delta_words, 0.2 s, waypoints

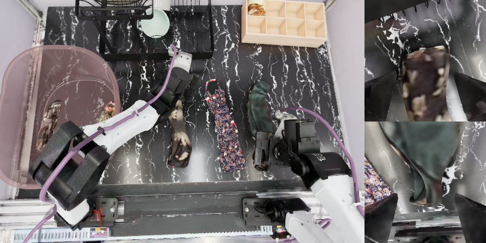R 300 675 15, 3 97 25, 100 -1 -7, 87. L -6 695 277, 20 65 73, 96 2 -28, 87. Camera 718, 2 98 19, 100 -2 0

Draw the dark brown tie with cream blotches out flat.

R left 44 up 47 away 7 tipaway 1 cw 1 open 1 L left 15 up 90 near 18 ccw 3 tipright 1 open 1
